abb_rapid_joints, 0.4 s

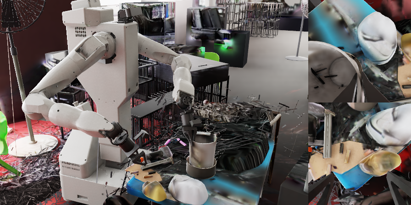R joints 37 -49 -28 107 -11 -28 59, 391 -496 641, 42 42 -81, 71 -70 1, 89. L joints 71 -1 -95 -69 98 42 -29, 595 -326 676, 34 -41 -85, -78 -63 0, 7. Camera 889 -1653 1381, -33 88 -34, 94 35 0
T_ROB_R: MoveAbsJ [37.3,-49.2,-27.9,106.6,-10.6,-27.6,58.8], vmax, fine, tool0;
T_ROB_R: g_MoveTo 89.4;
T_ROB_L: MoveAbsJ [71.1,-1.3,-95.5,-69.0,98.1,42.5,-29.1], vmax, fine, tool0;
T_ROB_L: g_MoveTo 6.8;

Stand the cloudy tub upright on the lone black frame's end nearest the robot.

T_ROB_R: MoveAbsJ [37.4,-49.0,-28.3,106.9,-10.6,-27.6,58.6], vmax, fine, tool0;
T_ROB_R: g_MoveTo 89.3;
T_ROB_L: MoveAbsJ [72.9,-0.4,-93.3,-71.8,101.1,44.8,-32.1], vmax, fine, tool0;
T_ROB_L: g_MoveTo 0.0;
